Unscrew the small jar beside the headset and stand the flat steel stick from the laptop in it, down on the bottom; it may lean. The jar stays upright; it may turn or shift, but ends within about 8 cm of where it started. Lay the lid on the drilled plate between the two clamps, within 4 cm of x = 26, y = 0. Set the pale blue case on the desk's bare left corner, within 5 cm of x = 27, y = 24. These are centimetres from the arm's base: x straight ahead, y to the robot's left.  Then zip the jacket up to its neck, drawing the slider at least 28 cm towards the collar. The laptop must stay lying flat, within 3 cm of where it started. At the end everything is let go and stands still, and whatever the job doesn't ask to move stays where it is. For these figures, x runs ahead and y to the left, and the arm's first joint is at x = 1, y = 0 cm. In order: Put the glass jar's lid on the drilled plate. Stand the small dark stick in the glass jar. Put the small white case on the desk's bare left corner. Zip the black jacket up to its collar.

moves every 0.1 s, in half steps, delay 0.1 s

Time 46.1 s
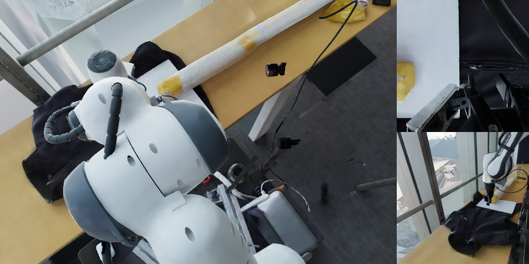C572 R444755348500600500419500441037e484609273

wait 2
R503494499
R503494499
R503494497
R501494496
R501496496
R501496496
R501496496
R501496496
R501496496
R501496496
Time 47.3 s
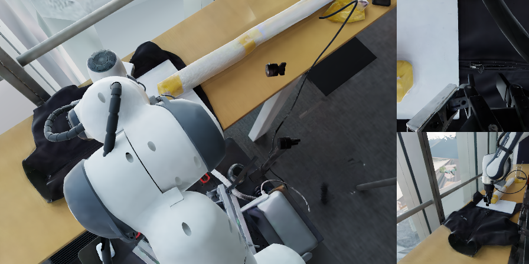C572 R444756349500600500419500441037e483610274

R503498497
R503500497
R503500497
R503500497
hold
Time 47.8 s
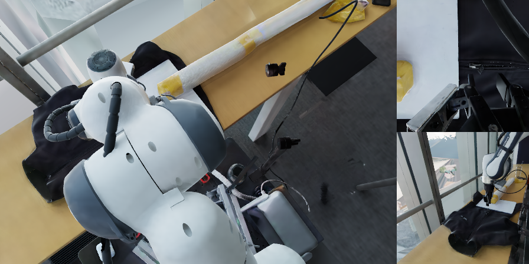C572 R444755349500600499419500441037e483610274

hold
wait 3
R499524502
R499546502
R499562502
R498576508
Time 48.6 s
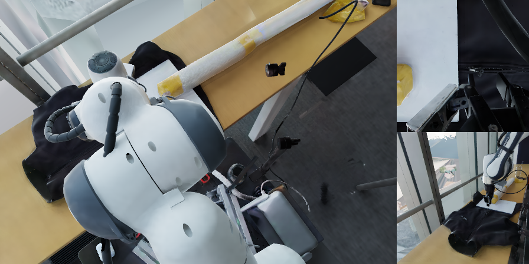C572 R444758347501600499419500441037e483611274

R496574511
R493566515
R490548520
R487532523
R487522523
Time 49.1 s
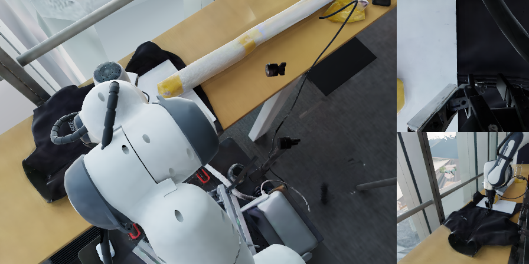C572 R446766346501600498420500441037e481615277

R487516523
R487516521504502501463
R490516518502502501463
R495516511502500501467
R496510507500500500477
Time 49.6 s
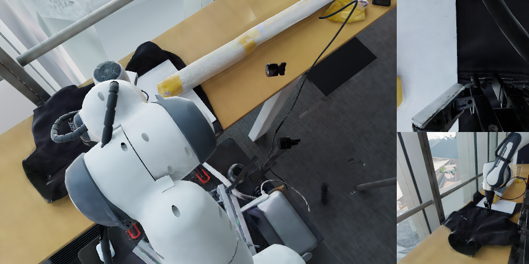C572 R444768348500600499419500441014e481617278

R499504502500500500486
R500504500500500500493
R500502500500500500493
R500502500500500500493
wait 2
R492502493
R483502486
R466502475
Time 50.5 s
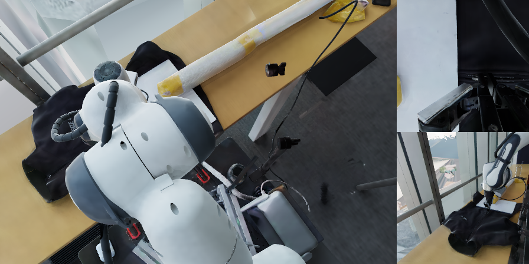C572 R444768349500600500419500441008e480618278

R450502464
R430500447
R415500436
R407500429
R404500424
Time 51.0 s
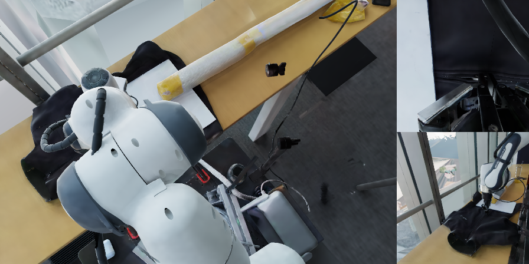C572 R433768341500600499420499440008e476618275

R406500425
R407500427
R411500429
R413500429
R412500431
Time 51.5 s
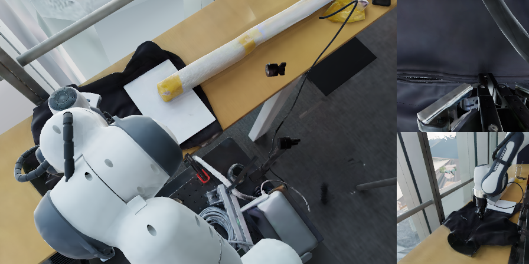C572 R417768329499600499420499440008e469618269

R414500432
R414500432499504496493
R414500432500504494493
R414500432500504494493
R414500432502504494493
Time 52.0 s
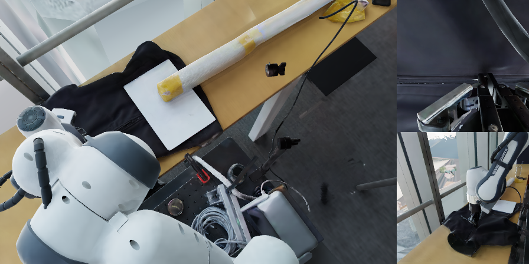C572 R399767316498600499420498440008e463620262

R419500435502502494493
R425500439502502492493
R438500450502502492493
R448500457502502492493
R467500471502502492493
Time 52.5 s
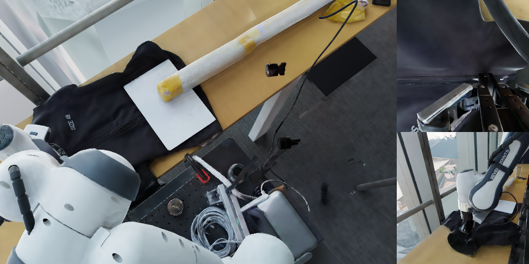C572 R383767304497600498420497440008e457623256

R481500481502504492493
R494500492505504491493
R503500497505502491493
R504500499504502493493
R504500499504502493493
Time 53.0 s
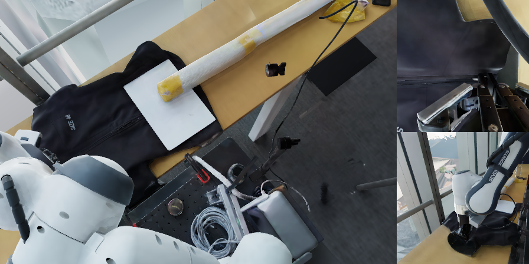C572 R379767301497600498420497441008e455625254

R504500499504502493493
R504500499504502493493
R504500499504502493493
R504500499504502493493
R504500499504502493537
R504498499504500493537
R506500500504500493534
R511500499504502493525
R514476502504502493516
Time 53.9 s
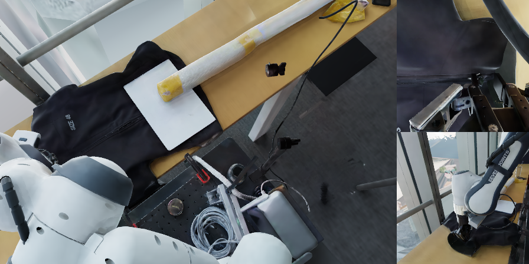C572 R378767300497600498420497441033e455625254

R515454500502500492507
R518412497501500496509
R525374493501500498509
R538356485501500498519
R556352475501500498512
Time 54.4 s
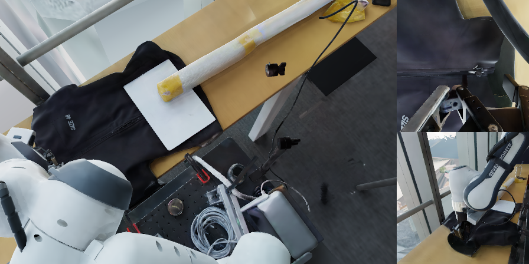C572 R378760302500600500419500441055e457621252

R559378470499500497514
R559404470498500499505
R550438474
R540462479
R533476483
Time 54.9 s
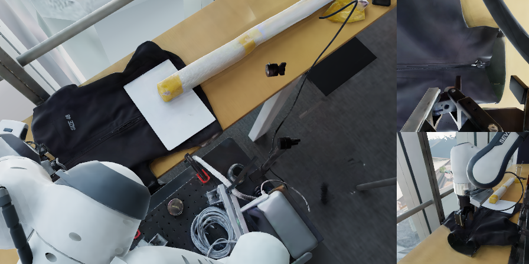C572 R382744300500600499419500442070e464609248

R525482487
R523480488
R520478489
R516480490
R513484493
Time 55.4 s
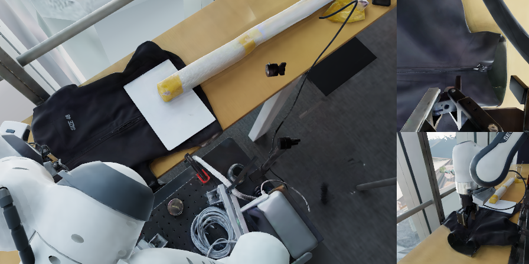C572 R385742298501600499419500441070e466607248

R508490496
hold
hold
R495506503
R494506505
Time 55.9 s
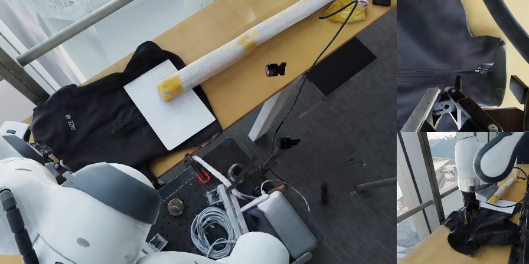C572 R387740297501600499419500441070e468605247

R492506504
R494506505
R495506503
R495506503
R495506503
R495504503
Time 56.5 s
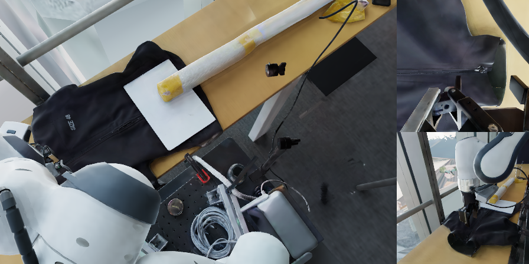C572 R387741298500600499419500441070e468605247

R495502503
R495500503
R495498503
R495498503
hold
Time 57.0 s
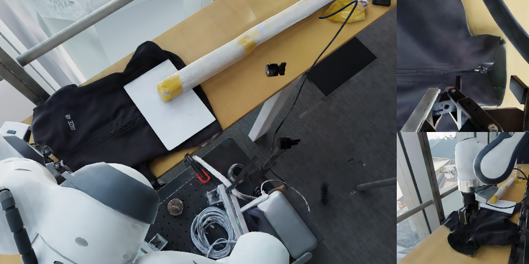C572 R386741298500600500419500441070e467605247

hold
hold
hold
hold
hold
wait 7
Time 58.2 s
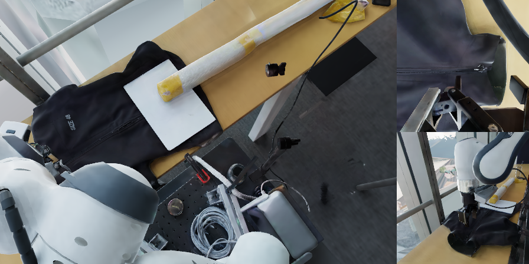C572 R386741298500600500419500441070e467605247

hold
hold
hold
hold
hold
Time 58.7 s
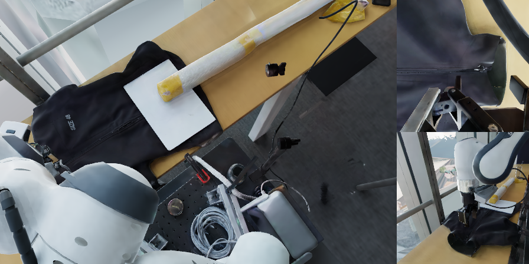C572 R386741298500600499419500441070e467605247

done
